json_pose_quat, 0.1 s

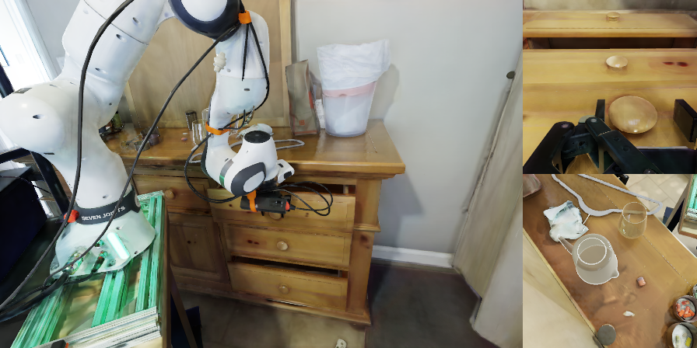R 430 114 -181, 16 28 -95, -83 55 2, 67. Camera 202 -590 352, 24 86 -45, 94 -32 -9
{"arm": {"position": [0.430, 0.114, -0.181], "rotation": [0.136, -0.466, 0.870, 0.086], "gripper": 0.067}}

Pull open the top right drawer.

{"arm": {"position": [0.437, 0.111, -0.187], "rotation": [0.134, -0.463, 0.873, 0.074], "gripper": 0.027}}
